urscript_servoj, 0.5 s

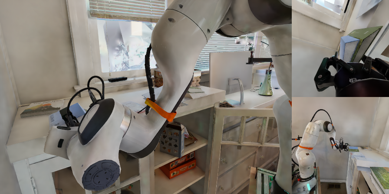R joints 24 21 15 -120 -113 107 31, 656 250 32, 91 -41 -7, -19 -28 -94, 87. Camera 127 547 277, 55 -79 -27, -82 -57 -3
servoj([0.4152, 0.3622, 0.2680, -2.0858, -1.9712, 1.8672, 0.5402])
rq_move(2)

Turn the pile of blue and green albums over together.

servoj([0.4168, 0.4130, 0.2607, -2.0438, -1.9946, 1.8455, 0.5794])
rq_move(117)
